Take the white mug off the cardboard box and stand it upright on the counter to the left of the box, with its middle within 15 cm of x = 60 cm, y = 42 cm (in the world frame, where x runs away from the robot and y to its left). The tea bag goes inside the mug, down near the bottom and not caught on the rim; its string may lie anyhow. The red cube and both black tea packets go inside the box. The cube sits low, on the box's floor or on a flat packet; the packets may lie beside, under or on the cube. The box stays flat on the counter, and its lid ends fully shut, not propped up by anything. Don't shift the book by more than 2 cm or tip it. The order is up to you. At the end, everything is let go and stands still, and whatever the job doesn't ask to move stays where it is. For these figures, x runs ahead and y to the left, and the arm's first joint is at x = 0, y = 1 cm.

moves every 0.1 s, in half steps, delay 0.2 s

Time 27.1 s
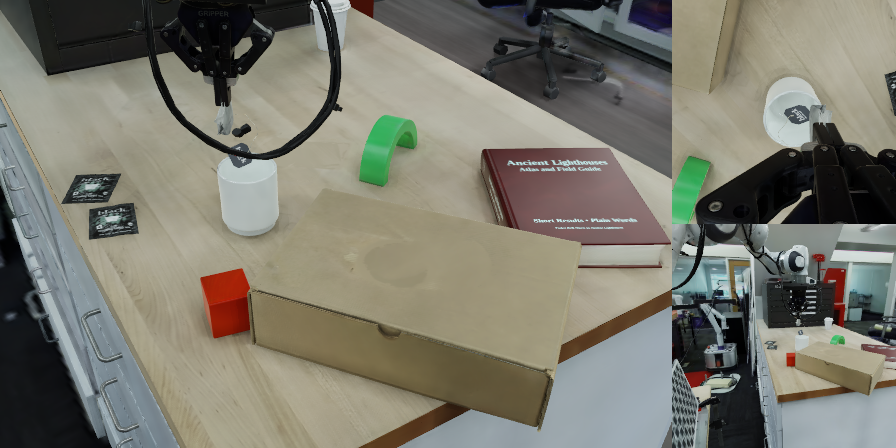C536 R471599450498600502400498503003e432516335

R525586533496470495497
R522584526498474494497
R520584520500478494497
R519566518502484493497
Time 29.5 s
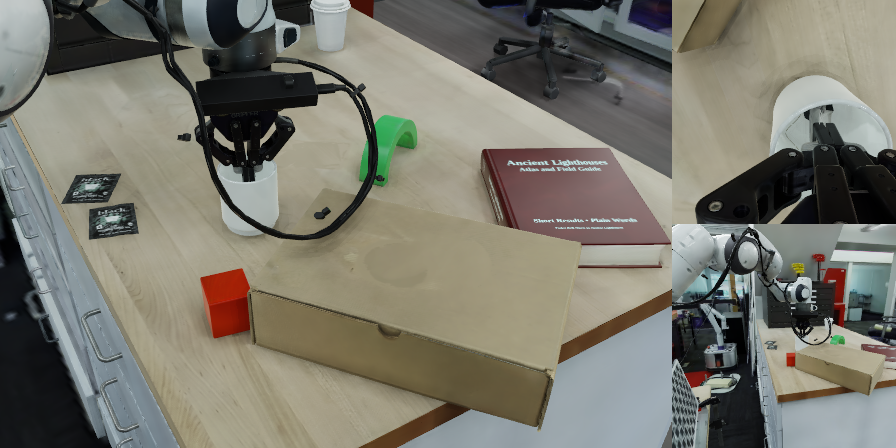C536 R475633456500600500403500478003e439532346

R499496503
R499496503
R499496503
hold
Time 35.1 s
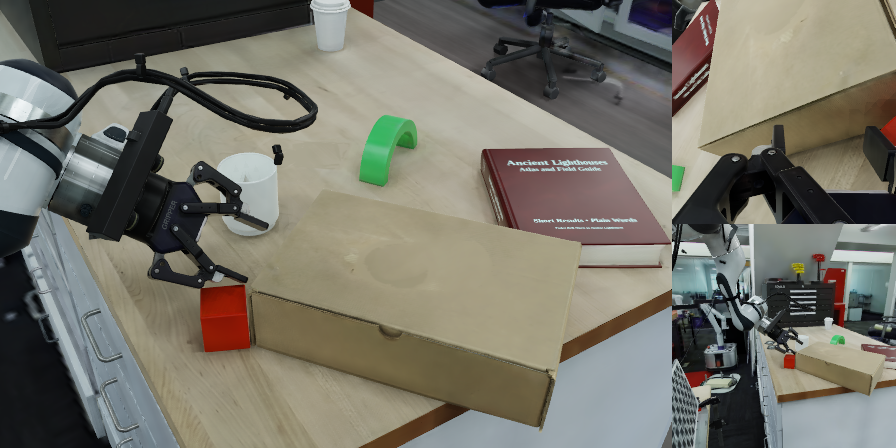C536 R482630414586552504467561428060e416509331

R500496500
R500494500
R500494500
R499496503
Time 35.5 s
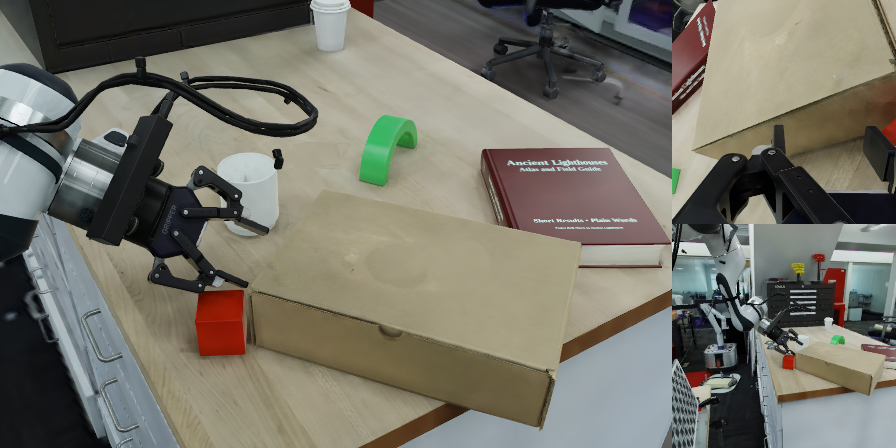C536 R482630414586551504467560427060e416509331

R499496503
hold
hold
hold
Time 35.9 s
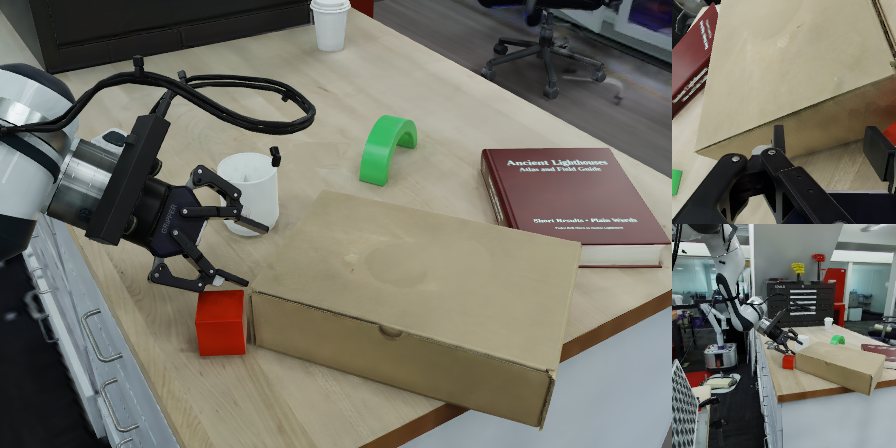C536 R482630414586550504468561427060e416509331

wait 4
R511496496
R520492491
R525488487
R529482485
R524478485
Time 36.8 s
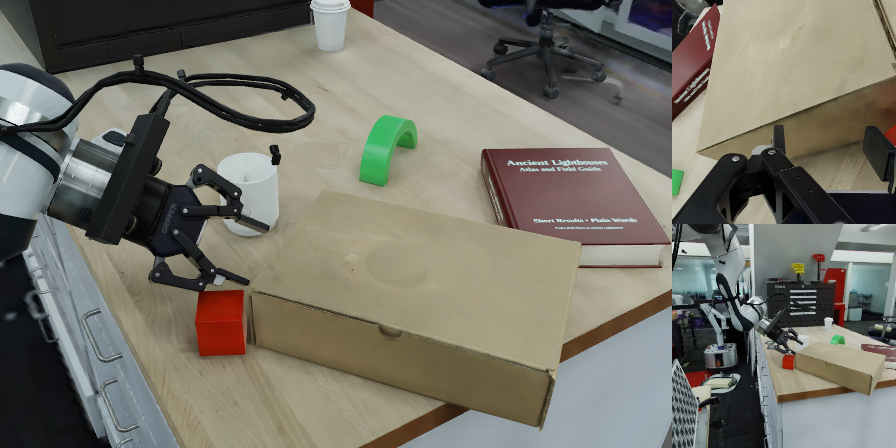C536 R483629414587550504468561427060e416509331

R519474487
R515474488
R513474489
R515468488
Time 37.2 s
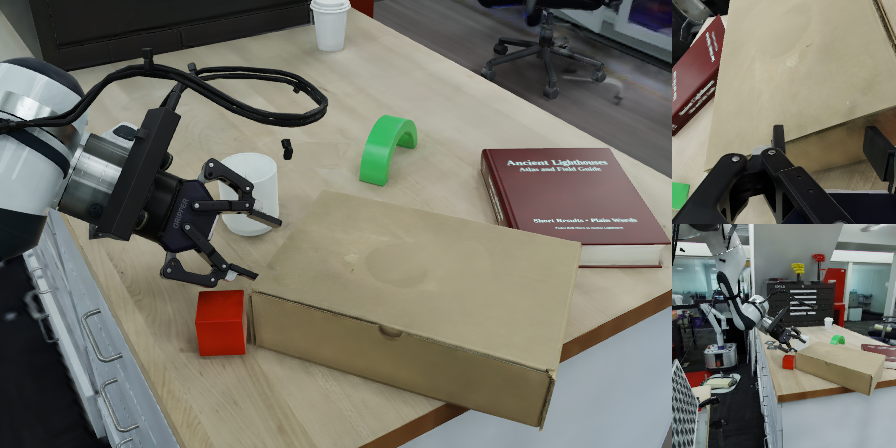C536 R486626412587549503468563429060e417507329

R517464489497496503500
R523454492495496504500
R526446495495496504500
R528428507495496504500
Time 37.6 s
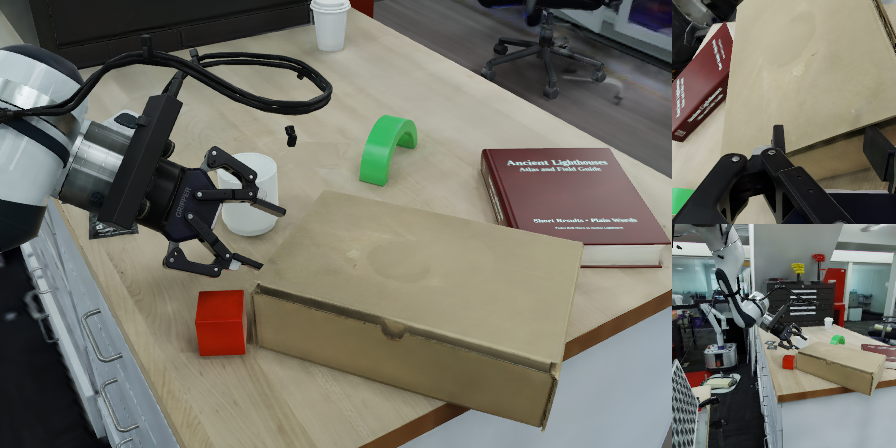C536 R488621412588548504468563429060e417506326

R528414519496496506500
R531400538496498506500
R532392554496500508500
R537396574496500508500
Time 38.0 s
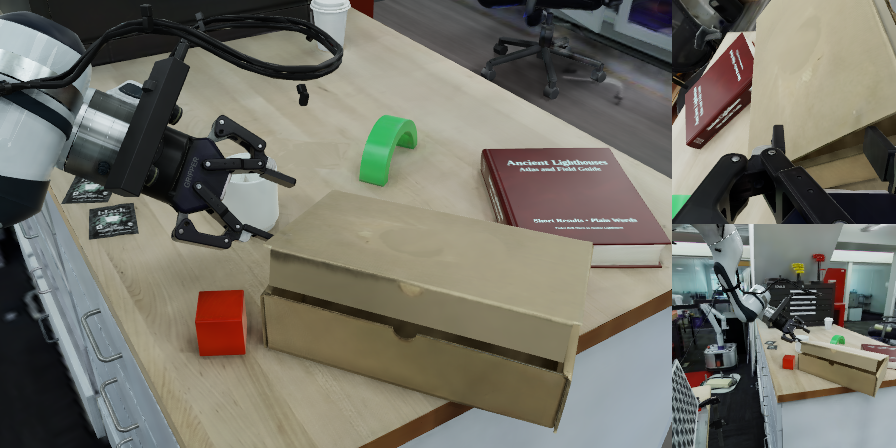C536 R491610414588547505470564429060e416503321

R540404587495500508500
R542426591494500506500
R541446596494500506500
R539470590494502506500
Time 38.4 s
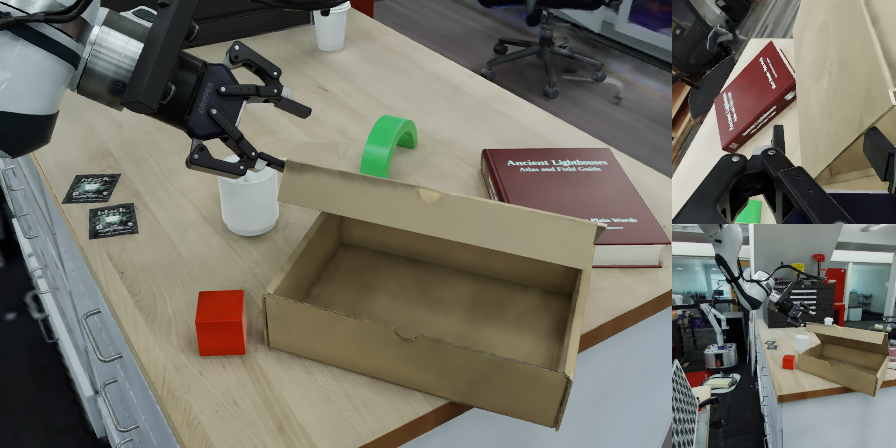C536 R496593425588547506470564429060e417502320

R537490589494502506500
R535500583493502505500
R532506576493502505500
R527508567494502506500
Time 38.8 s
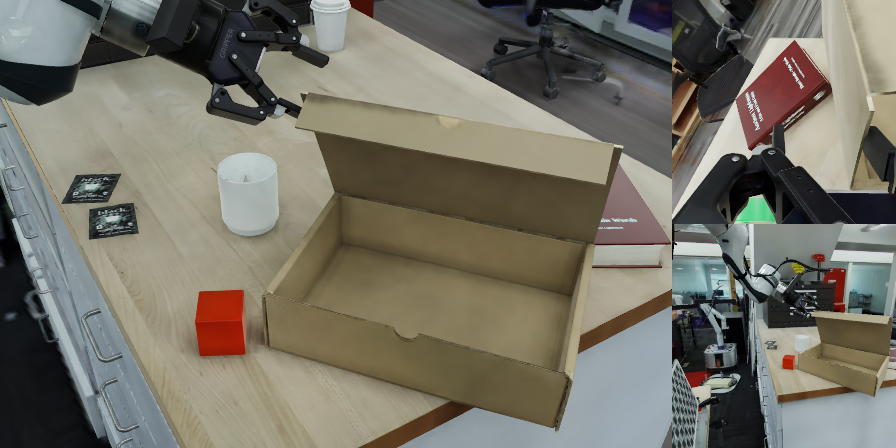C536 R501586435588547506470564429060e418505325

R521512552494502506500
R518512544494500506500
R516514539494500506500
R515514535494500506500
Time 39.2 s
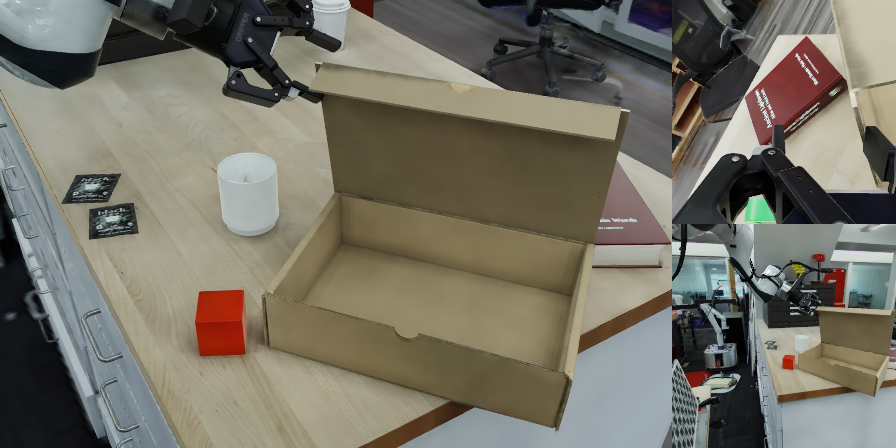C536 R504585442588547506471564429060e420509330

R512514534494502506500
R512514534495502508500
R512514534495502508500
R512514532495500508500
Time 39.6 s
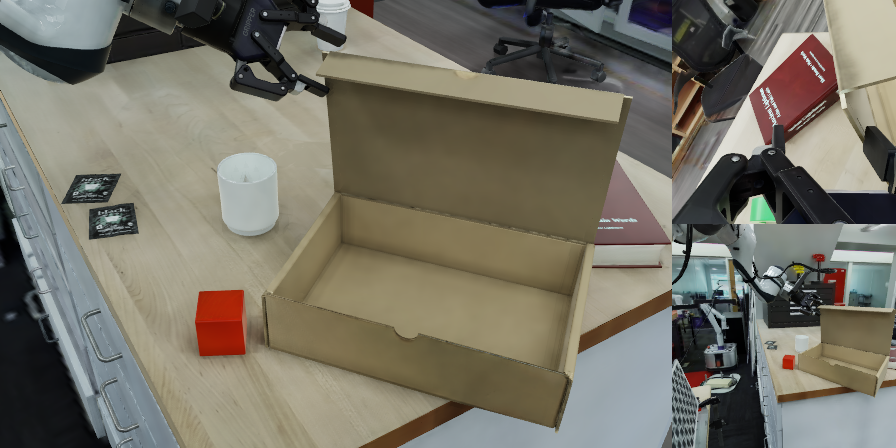C536 R505585445588547505470564429060e421511333

R510516526494500506500
R508516521494500506500
R505516515494500506500
R505516513494500506500
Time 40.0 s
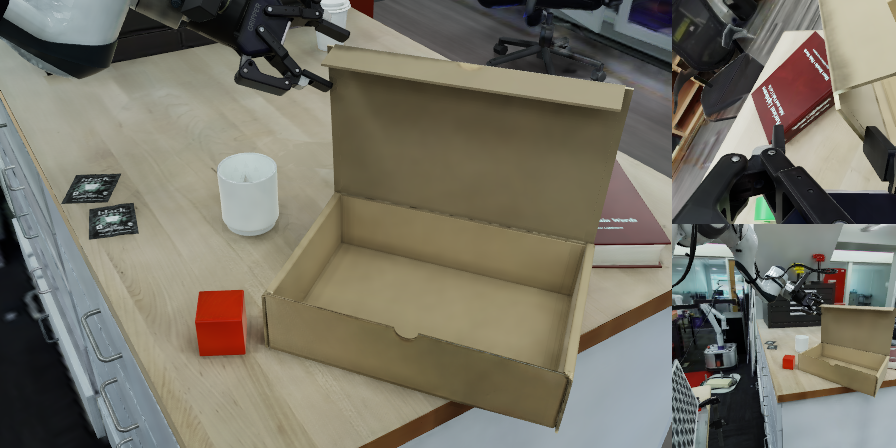C536 R506585447588547505470564429060e421512334

R504514511494500506500
R504514511494500506500
R503512509496500506500
R503510508
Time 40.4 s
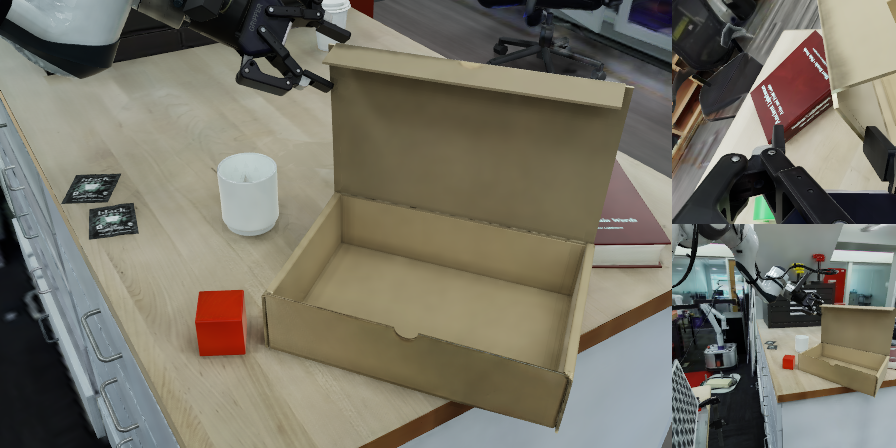C536 R506586448587548505469562428060e422513335

R502506506
hold
hold
hold
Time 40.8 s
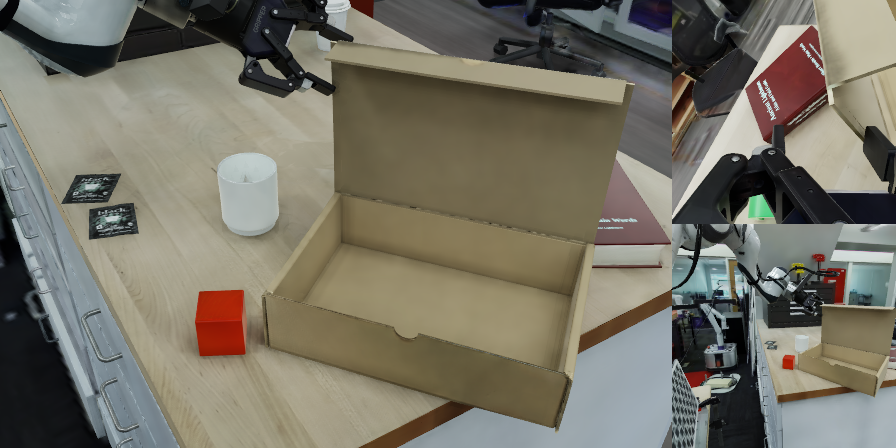C536 R506587449587550504468561427060e422514337

R499498496
R499498496
R499498496
R499498496
R499498496
R499498496
R499498496
R470498498502502499500
R439500501
R418508498515512505500
R407518491528522507500
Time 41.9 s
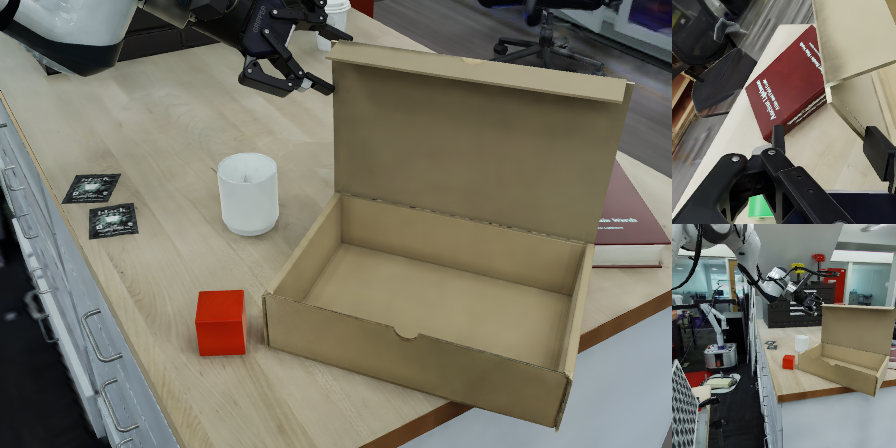C536 R503588450586550504468561427060e421514337

R420524480538530510500
R434530471540532511500
R452530462542534510500
R463530456543536512500
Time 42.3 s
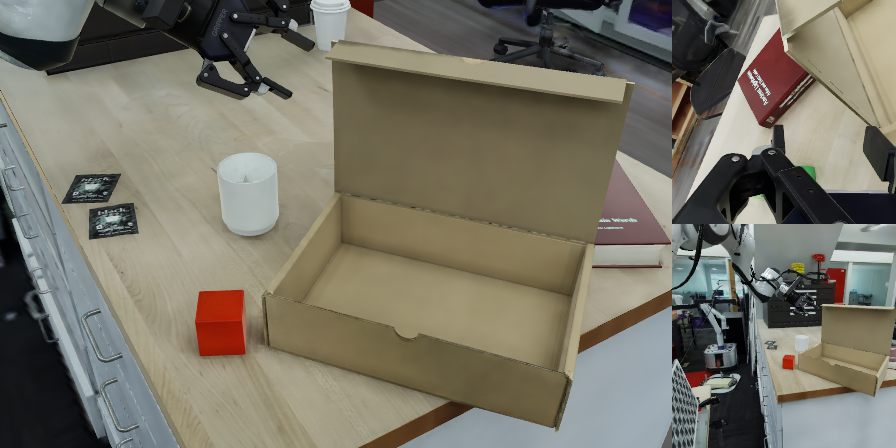C536 R492591450584554502458568440060e419514337

R468530452543536512504
R469528450545536511500
R471528449545536511505
R473530448545534511500
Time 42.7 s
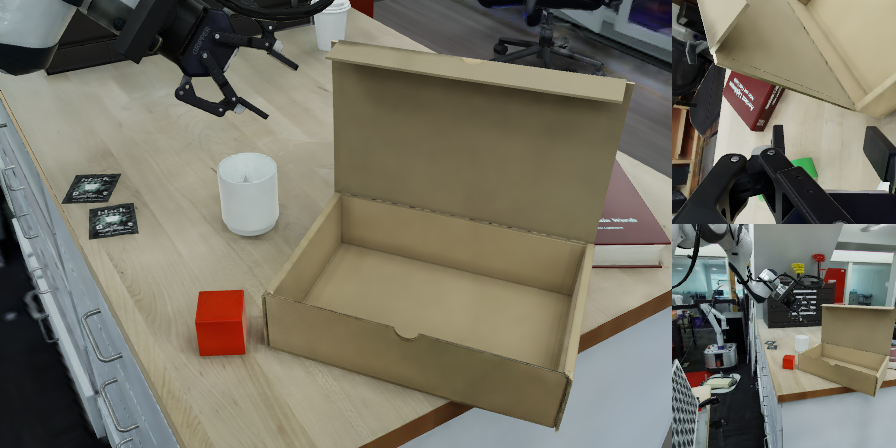C536 R488595445581559498444574463065e418513336

R475532449545534511500
R476532451547532513500
R480534452548532514500
R484534450548532514500
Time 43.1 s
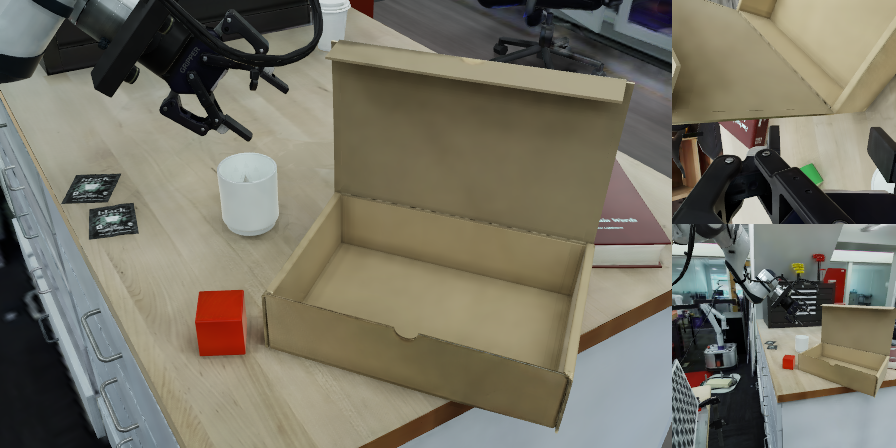C536 R484600439577563496436576489066e417510333

R485534448548532514500
R485532448548532514500
R485534448548534514505
R483532447548534514505
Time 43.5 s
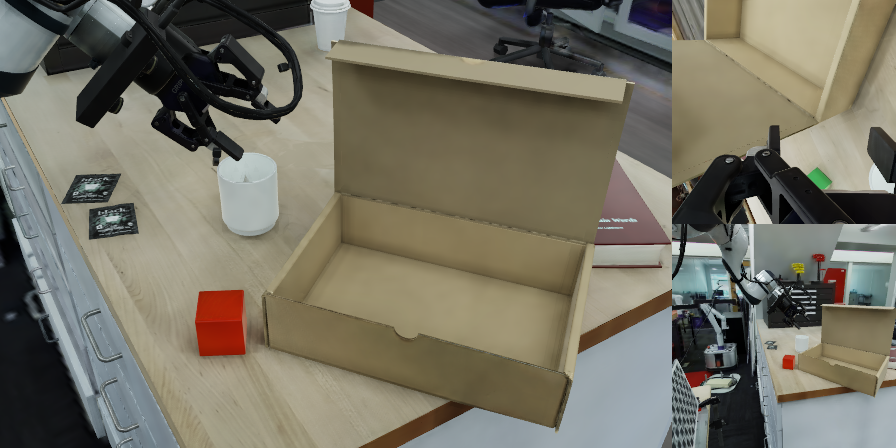C536 R482604434573569497432572516066e417507329

R483532447548534514506
R483532447548532514500
R483534447548532514500
R485534446546532515500
